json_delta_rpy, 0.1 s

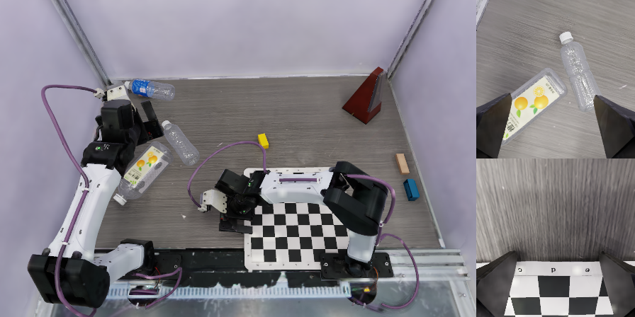R 147 27 16, 0 36 -93, 100 -1 0, 88. L 330 306 242, 82 18 -54, 28 -95 11, 89. Camera -178 5 949, 50 3 -87, 0 -100 -3

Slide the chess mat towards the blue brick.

{"right": {"position": {"x": -0.3, "y": -12.9, "z": 0.3}, "rotation": {"roll": 0.0, "pitch": 0.0, "yaw": 0.2}, "grip": 1.00}}
